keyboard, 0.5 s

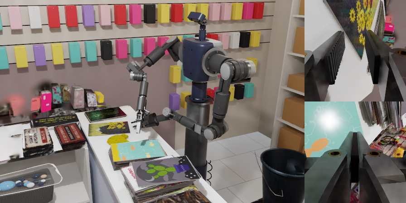R -81 741 1544, -11 76 -63, -13 -64 -75, 0. L -129 882 1940, -80 39 45, -34 -92 20, 24. Camera 922, 0 34 94, 100 0 0

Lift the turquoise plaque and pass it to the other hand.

L> d32 r18 s24 i6 q1 j10 z2
